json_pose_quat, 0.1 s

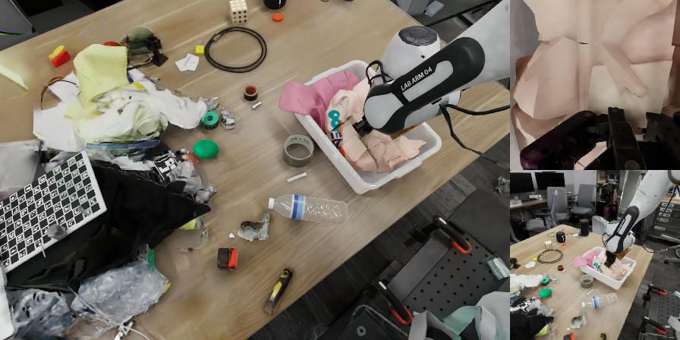R 508 -153 46, -1 0 -100, 14 99 0, 9. Camera 310 406 826, 35 -28 -89, -62 -78 0
{"arm": {"position": [0.508, -0.153, 0.046], "rotation": [0.005, -0.069, -0.998, 0.000], "gripper": 0.009}}

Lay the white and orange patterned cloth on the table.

{"arm": {"position": [0.508, -0.153, 0.110], "rotation": [0.002, -0.070, -0.998, 0.001], "gripper": 0.000}}
